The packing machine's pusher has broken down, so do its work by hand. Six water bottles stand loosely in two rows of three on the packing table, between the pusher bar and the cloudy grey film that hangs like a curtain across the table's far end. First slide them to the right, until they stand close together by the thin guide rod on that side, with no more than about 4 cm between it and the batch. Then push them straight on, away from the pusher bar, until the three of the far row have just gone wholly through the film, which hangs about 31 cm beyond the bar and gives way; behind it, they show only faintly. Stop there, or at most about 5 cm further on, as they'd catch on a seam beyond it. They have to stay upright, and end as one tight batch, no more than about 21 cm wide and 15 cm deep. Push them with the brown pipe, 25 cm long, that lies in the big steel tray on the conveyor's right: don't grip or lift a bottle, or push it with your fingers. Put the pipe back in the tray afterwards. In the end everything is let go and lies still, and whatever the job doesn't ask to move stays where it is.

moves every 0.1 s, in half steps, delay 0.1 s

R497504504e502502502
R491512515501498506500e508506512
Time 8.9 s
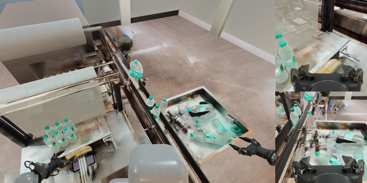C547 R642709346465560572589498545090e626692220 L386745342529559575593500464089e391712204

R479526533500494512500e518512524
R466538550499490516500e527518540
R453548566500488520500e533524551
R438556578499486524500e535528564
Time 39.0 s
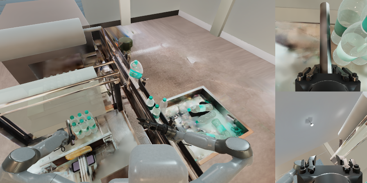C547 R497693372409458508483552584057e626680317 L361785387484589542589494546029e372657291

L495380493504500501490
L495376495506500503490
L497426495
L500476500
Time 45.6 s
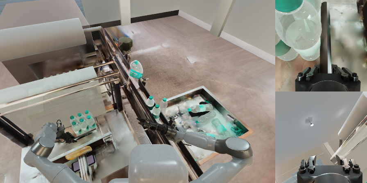C547 R497693372409458508483552584057e626680317 L364802389535592517549497413029e376681317

L478494539504494503490
L475492544506494503490
L476490542504494501490
L476490542506494503490
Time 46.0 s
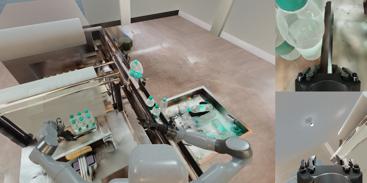C547 R497693372409458508483552584057e626680317 L362802393535592516550496414031e378686321

L475490544507496503490
L477490545506496503490
L477492545506496503490
L477492545507496503490
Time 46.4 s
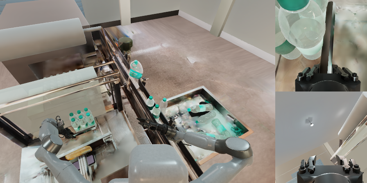C547 R497693372409458508483552584057e626680317 L359802399534592518551497414031e381691324

L476492542509496504490
L476492540511496506490
L476490542513496507490
L478490543515496507490
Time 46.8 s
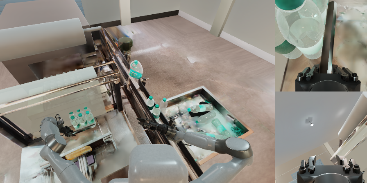C547 R497693372409458508483552584057e626680317 L356802404532592522552502415031e383695327

L478490543513496507490
L480490541513498509490
L480492541515498509490
L480492541515496509490
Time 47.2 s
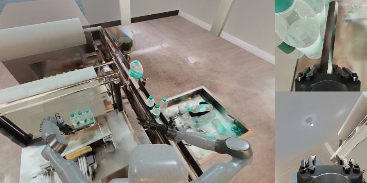C547 R497693372409458508483552584057e626680317 L353802410527592528552511415032e383696327

L480490539515496507490
L481490537515498507490
L481490537515498507490
L479492537513496509490
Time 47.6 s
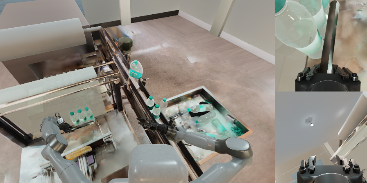C547 R497693372409458508483552584057e626680317 L350802415523590536552519417032e383696327

L478492539513496509490
L481492533513496509490
L491488513509502504490
L504484491504506501490
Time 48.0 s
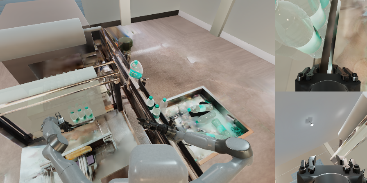C547 R497693372409458508483552584057e626680317 L348802420520589542551527418033e383695327

L508486479502508500490
L513492476500508498490
L519462467498508498490
L520428459498506500490
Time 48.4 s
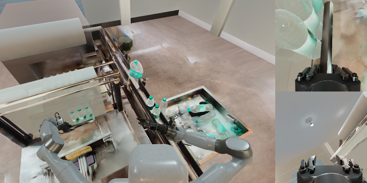C547 R497693372409458508483552584057e626680317 L350798414522589540546526415029e380686322

L521400467500504498472
L526402468497502495472
L522402468497502495472
L520398471
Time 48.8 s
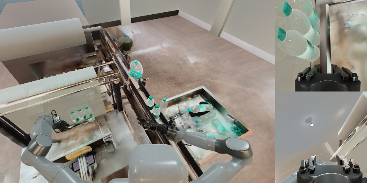C547 R497693372409458508483552584057e626680317 L353778408523589538545525414029e376670312

L518398469496500497490
L520400469
L518400471498502498490
L516402468
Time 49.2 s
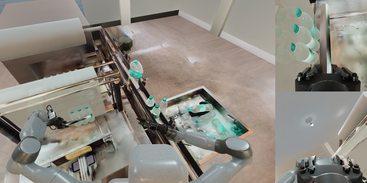C547 R497693372409458508483552584057e626680317 L357758401525590536545522413029e375659302

L513420476498500498490
L510438481
L506470489
L502488498
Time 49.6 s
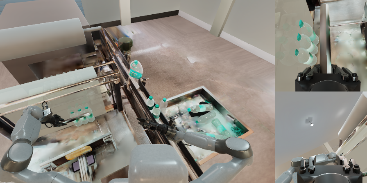C547 R497693372409458508483552584057e626680317 L358745398526590536545522413029e375653295

hold
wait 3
L516506499499502496490e501502504
L560518503499508485490e498508508
L623532507501514472490e494518509
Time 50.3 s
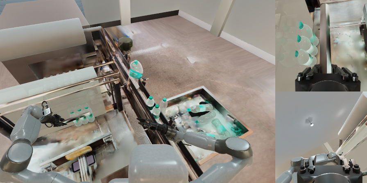C547 R497693372409458508483552584057e626680317 L363746398530589535544519412029e374654295

L683540502502518456490e490526510
L728536491501520443490e488534512
L759516476501522433490e486540511
L776488461500520425490e484544509
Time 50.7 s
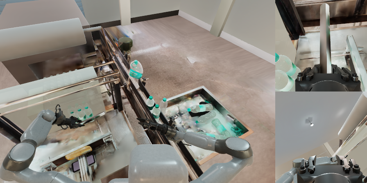C547 R497693372409458508483552584057e626680317 L406751397565569530537505407029e372660298

L773456444497516420490e484546507
L759424432495514418490e485548505
L731394422491510417490e485548503
L695376419487506418490e486548499
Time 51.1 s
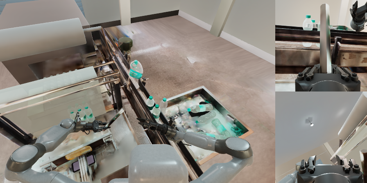C547 R497693372409458508483552584057e626680317 L457736386595521522526483405029e369669299

L655366424486502424490e487546495
L617366431483500430490e487542493
L585374439481498437490e489538492
L558394450482498448490e489532492
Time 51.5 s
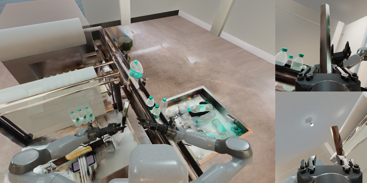C547 R497693372409458508483552584057e626680317 L482709373594475524513462408029e367677298

L538412460484498458490e491526492
L522436472486498469490e493520493
L512462482491498482490e495512493
L503486493497500493490e498506498
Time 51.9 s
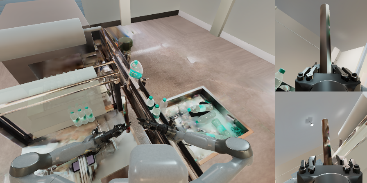C547 R497693372409458508483552584057e626680317 L487696368586457528505451413029e366681297

L500494498
hold
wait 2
R459472511e481484523
R380424522500498498500e441454564
